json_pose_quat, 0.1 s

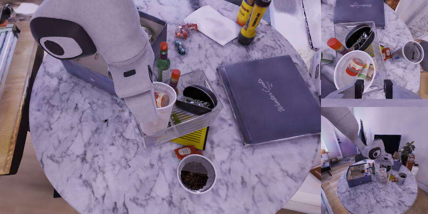R 587 -176 230, 24 -13 -96, 7 -99 16, 30. Camera 593 -433 670, 3 45 -89, 100 -7 0
{"arm": {"position": [0.587, -0.176, 0.230], "rotation": [0.073, 0.989, 0.045, 0.120], "gripper": 0.030}}

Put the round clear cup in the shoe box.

{"arm": {"position": [0.598, -0.176, 0.203], "rotation": [0.077, 0.988, 0.044, 0.124], "gripper": 0.032}}
